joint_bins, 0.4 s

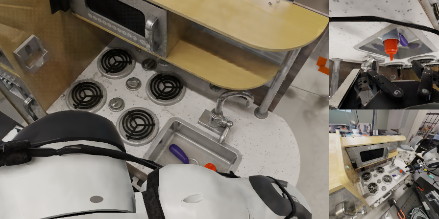R joints -44 61 -1 -96 72 122 -153, 527 -283 66, 53 60 -60, -75 67 0, 75. Camera 232 -315 913, 40 28 -87, 57 -82 0

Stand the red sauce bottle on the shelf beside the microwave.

133 141 132 138 133 134 127 218
